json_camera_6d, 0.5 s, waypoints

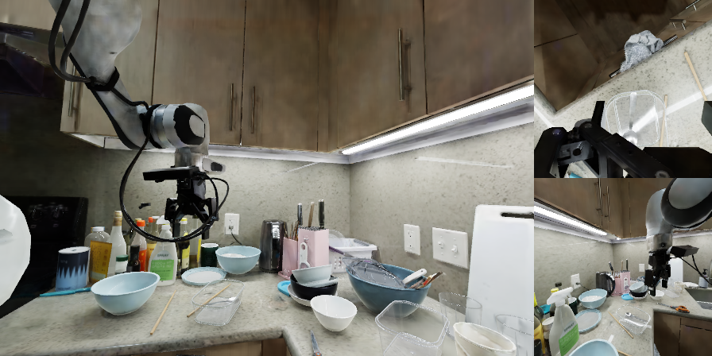R -198 157 559, 1 99 -11, -94 4 34, 89. Camera 374, 3 -100 8
{"arm": {"position": [-0.198, 0.157, 0.559], "rotation": [-0.340, -0.098, -0.935, -0.940, 0.044, 0.337], "gripper": 0.089}}

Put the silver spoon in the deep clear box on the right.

{"arm": {"position": [-0.198, 0.158, 0.607], "rotation": [-0.264, -0.081, -0.961, -0.964, -0.013, 0.266], "gripper": 0.089}}
